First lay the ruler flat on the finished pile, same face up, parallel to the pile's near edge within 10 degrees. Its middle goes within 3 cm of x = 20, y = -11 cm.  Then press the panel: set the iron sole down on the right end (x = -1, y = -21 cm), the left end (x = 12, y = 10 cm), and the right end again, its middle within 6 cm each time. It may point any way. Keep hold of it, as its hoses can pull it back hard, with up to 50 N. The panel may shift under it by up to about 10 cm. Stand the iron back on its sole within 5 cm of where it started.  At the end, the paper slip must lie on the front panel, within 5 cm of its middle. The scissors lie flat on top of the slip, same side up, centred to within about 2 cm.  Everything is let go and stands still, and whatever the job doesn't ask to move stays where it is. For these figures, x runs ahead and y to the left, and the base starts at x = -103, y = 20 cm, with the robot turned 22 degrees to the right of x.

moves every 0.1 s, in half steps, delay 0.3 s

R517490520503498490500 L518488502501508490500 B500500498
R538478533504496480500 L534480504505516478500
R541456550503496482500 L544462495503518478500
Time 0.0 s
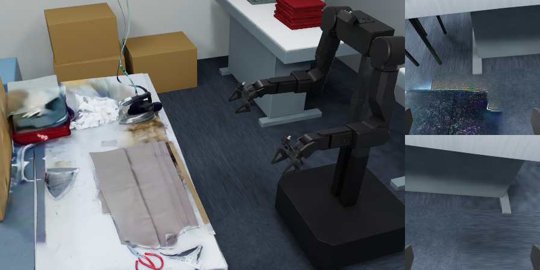C535 R535792740418554482471487595099e646769781 L576793610422554467470515594099e690769638

R542454553503494482500 L543456490501518477500
R542456547503494482500 L541456496502518480500
R542456547505494483500 L544456495502518480500
R543458545505494483500 L544460493501518477500
R542460547506494481500 L543460490500518479500
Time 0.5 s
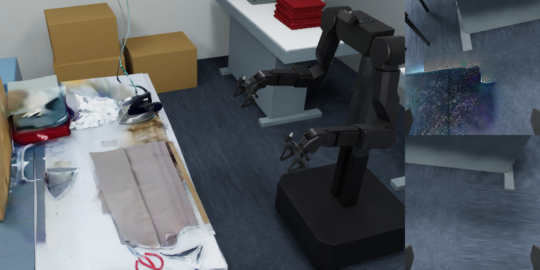C535 R544789749431571482465489593099e648767789 L585789612432571481487514598099e694766630

R542460547504494480500 L540458492500516479500
R542460547505494483500 L540458492501516477500
R544462547505496483500 L535454494502518480500
R545466545504494480500 L533452489500518481500e504448426
R525476527503496490500e493460563 L518466489499510491500e506450433
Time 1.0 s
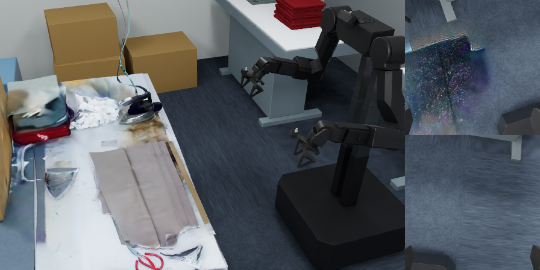C535 R555782761449584483459493591099e648763801 L597783613450586495506510599099e698760619

R521478525504498493500e490450572 L520474489493512487500
R537484522507490485500 L523478507502514486500
R533482521504492487500 L517472505501514490500e500450446
R520488508500496492500e493462544 L511478493498508493500e502444440
R514486509501498496500e488452551 L512480489494510492500
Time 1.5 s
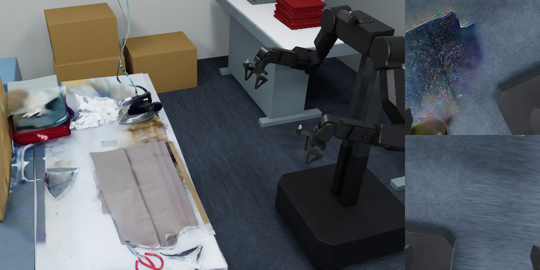C535 R562775771462591486456496590099e647754815 L606777612464593503518504598099e700751606

R524490512506492494500 L508484507502508494500
R524492505502494492500 L508486507500508494500e497458463
R521494500498496493500e491460535 L508484502499506496500e496444453
R516494501497496495500e487448542 L510482488494508494500
R519494512508492494500 L506484500499508496500
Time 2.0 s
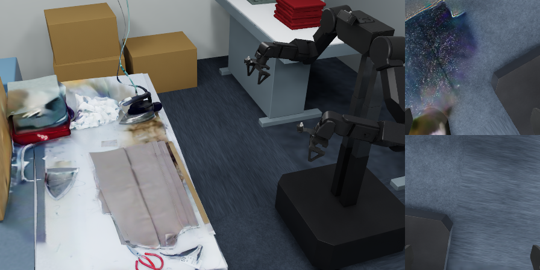C535 R566772776469594488454496589099e646744825 L609774613471596507525500597099e700743598

R518496501502496494500 L506490508501506496500e492460472
R519498493498496493500e490460526 L505488504501506496500e492448464
R517500493497496495500e490462526 L507486492495506496500
R511498504505494497500 L499488497
R507500492 L498496508
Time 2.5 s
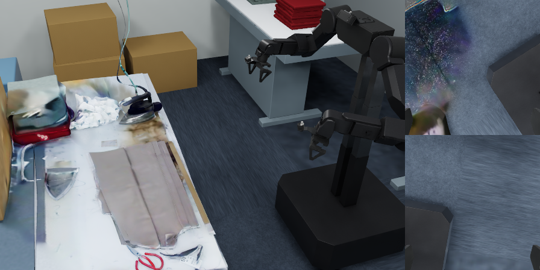C535 R569771778474596488454499589099e644736832 L612773613477597509529498596099e700734591

R509502486 L498496508
R508502488 L498496506
R508500488 L498496506
R507502490 L498496506
R506502494 L497498503
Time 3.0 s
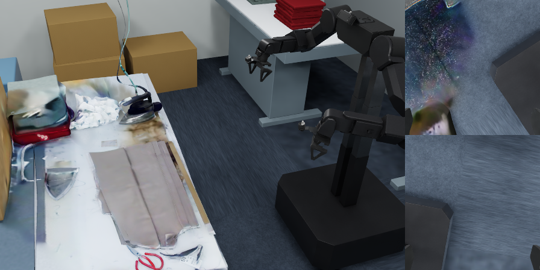C535 R569770780475596489452497588099e642731835 L612772612477597507529500596099e700729588

R503502497 L497498503
hold
hold
hold
hold
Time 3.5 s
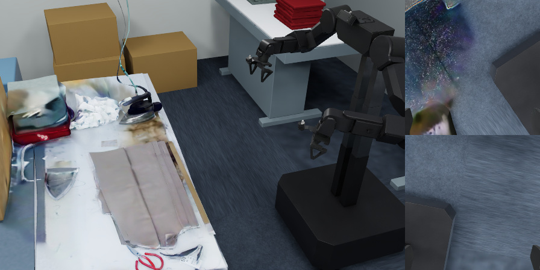C535 R570770779475596488452499588099e642732834 L612771612477597507530500595099e699729588

B505501500
B509503500
B514504500
B518506500
B519507500
B520507500
B519507500
B519507501
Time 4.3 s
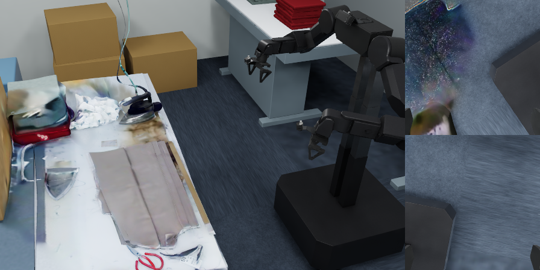C535 R568770777475596488452499588099e640732833 L610771611477597508530500595099e697729586

B519507501
B519507501
B520507500
B520507500
B520507500
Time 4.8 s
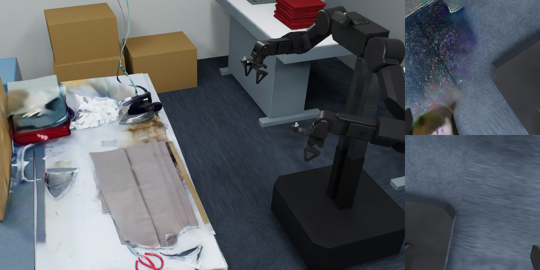C535 R562770774475596488452499588099e635732830 L604771608477597508530500595099e692729583

B520507501
B519507501
B519507501
B519507501
B519507501
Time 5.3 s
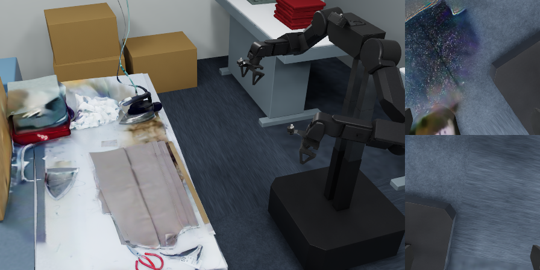C535 R557770770475596488452499588099e630732826 L599771604477597508530500595099e687729580

B520507501
B520507501
B520507501
B520507501
B519507501
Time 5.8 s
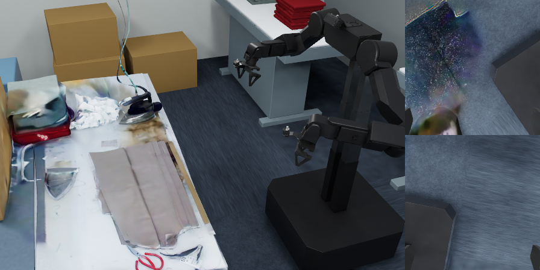C535 R552770767475596488452499588099e625732823 L594771601477597508530500595099e682729576

B519507502
B519508502
B519508502
B520508502
B520507501
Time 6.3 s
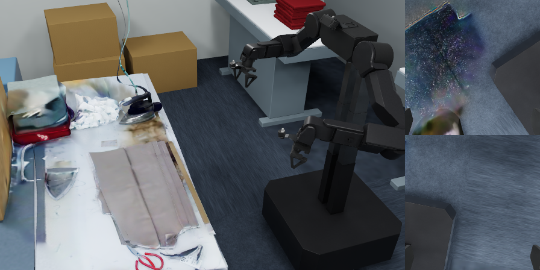C535 R547770763475596488452499588099e620732819 L589771597477597508530500595099e677729573

B520507501
B520507501
B519507502
B519507502
B519507501
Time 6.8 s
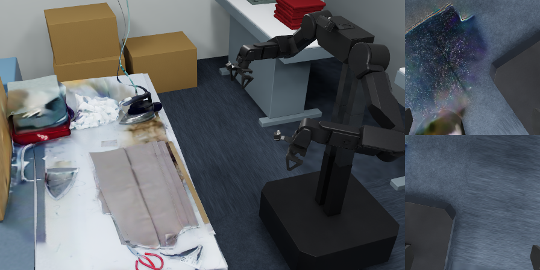C535 R542770759476596488452499587099e614732816 L584771593477597508530500595099e672729569

B519507502
B520507502
B520507502
B520507501
B519507501
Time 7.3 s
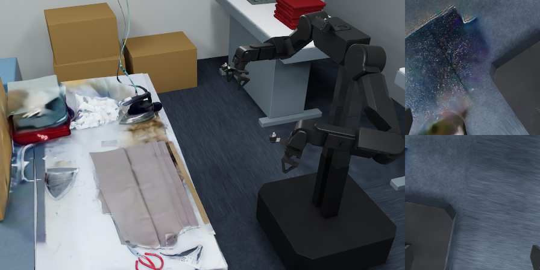C535 R537770756476596488451499587099e609732812 L580771590477597508530500596099e667729565

B519507502
B519507502
B519507501
B520507501
B520507502
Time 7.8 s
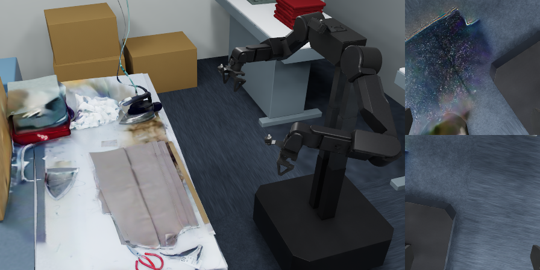C535 R532770752476596488451499587099e604732808 L575771586477597507529500596099e662729562

B520507502
B519507502
B519507501
B519507501
B519508502
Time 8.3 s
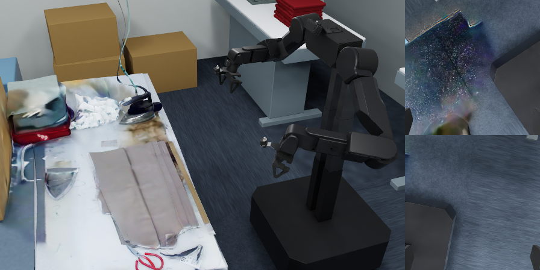C535 R527770748476596488451499587099e599732805 L570771583477597507529500596099e657729558

B520508502
B520508501
B520507501
B520507502
B519507502
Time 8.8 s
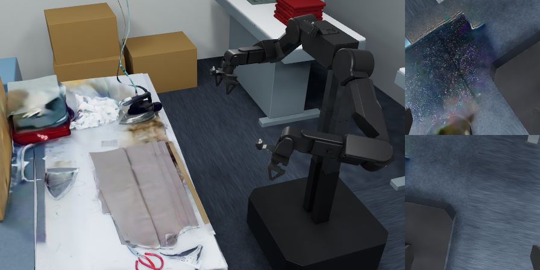C535 R522770744476596488451499587099e594732801 L565771579477597507529500596099e653729555

B519507502
B519507502
B519507501
B519507501
B520507501
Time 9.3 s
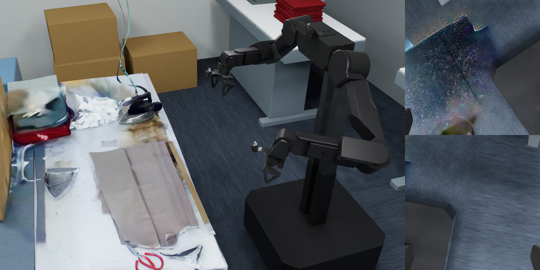C535 R516770740476596488451499587099e588732797 L560771575477597507529500596099e648729551

B520507502
B520507502
B520507502
B519507502
B519507501
